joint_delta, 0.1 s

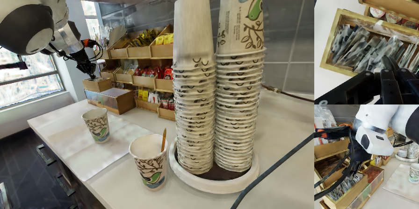R joints -34 50 84 -103 -69 121 -129, 610 369 178, 36 18 -92, 33 -94 -5, 4. Camera 203 -516 329, 66 64 -39, 65 -75 -12

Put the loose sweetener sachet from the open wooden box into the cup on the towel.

R499498505509506493492499
